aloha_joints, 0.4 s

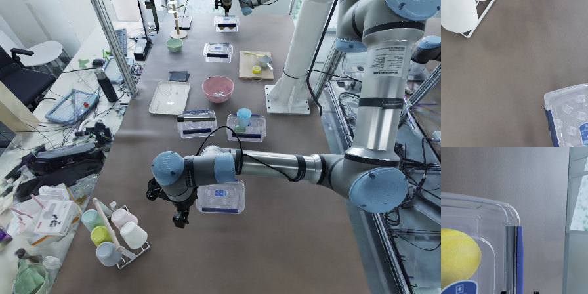R joints 70 -104 90 -72 96 18, 407 -956 107, 3 -61 -79, 4 -79 61, 29. L joints -94 -93 -91 -77 -137 22, 486 843 251, -6 -3 -100, -23 -97 5, 88. Camera 368 1123 1015, 3 -59 -81, -100 -4 0
[-1.648, -1.620, -1.594, -1.352, -2.398, 0.392, 1.00, 1.221, -1.817, 1.565, -1.249, 1.668, 0.320, 0.33]

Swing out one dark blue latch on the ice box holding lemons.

[-1.648, -1.620, -1.594, -1.352, -2.398, 0.392, 1.00, 1.280, -1.799, 1.495, -1.204, 1.673, 0.262, 0.32]
